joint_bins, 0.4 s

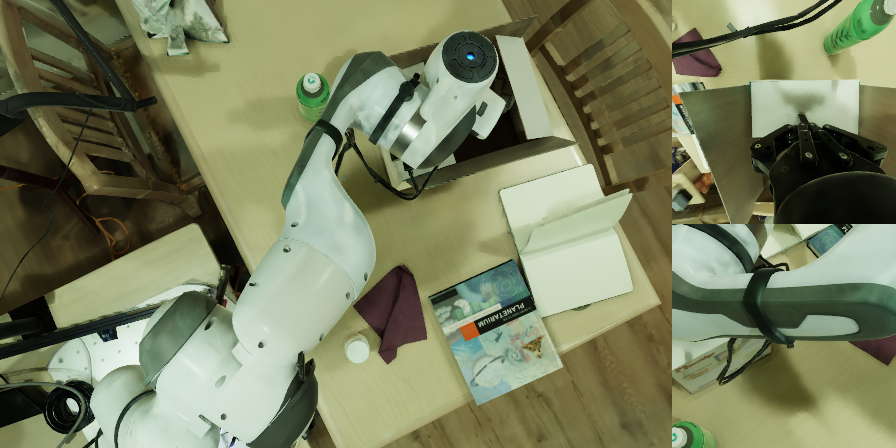R joints 12 26 13 -90 -7 116 40, 626 265 221, -1 0 -100, 21 98 0, 0. Camera 372 126 1270, 3 5 -100, 89 -46 0

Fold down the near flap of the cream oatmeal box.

130 133 127 125 125 137 129 0
